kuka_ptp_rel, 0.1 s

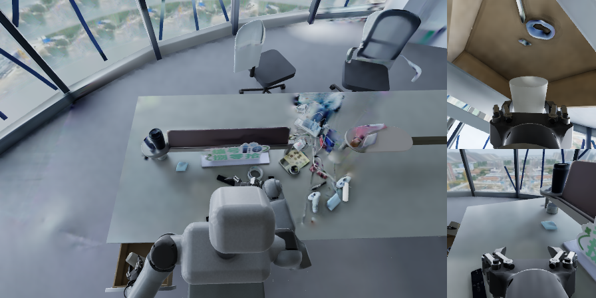R joints 113 -67 -154 116 -6 -30 -72, 372 -1 451, 21 84 -50, 97 -25 0, 89. L joints 124 -58 -33 -72 95 35 -21, 8 562 176, 72 35 -60, -61 72 -32, 66. Camera -82 6 1701, 49 -1 -87, -2 -100 0

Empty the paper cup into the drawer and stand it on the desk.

R: GRIP(89.0)
L: GRIP(58.5)
